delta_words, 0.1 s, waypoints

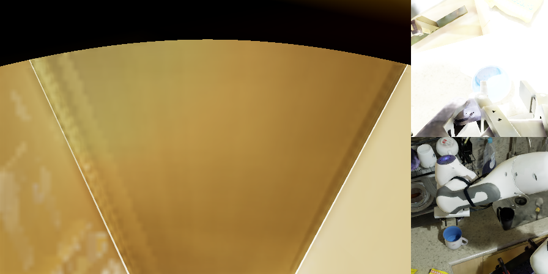R 42 1107 590, 8 99 -7, -36 -3 -93, 44. Camera 1510, 0 64 77, 100 0 0

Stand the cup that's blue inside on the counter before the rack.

R left 41 down 41 near 18 tipaway 3 cw 8 tipright 1 open 1
